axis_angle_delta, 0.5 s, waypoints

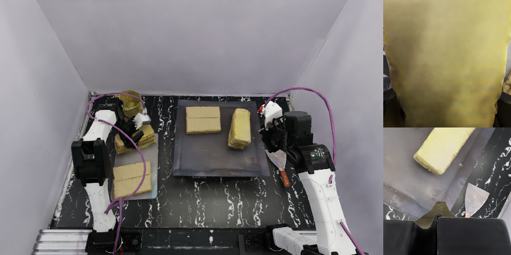R 309 -248 304, 72 23 -66, 46 -87 20, 0. L 430 280 49, 8 -46 -88, -88 -44 15, 67. Camera -82 31 985, 53 -2 -85, 0 -100 3

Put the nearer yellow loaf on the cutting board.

right position: 0.0 0.0 0.0
left position: -1.0 -0.9 -0.6; rotation: -0.78 0.63 0.00 4.3; gripper: 8.8
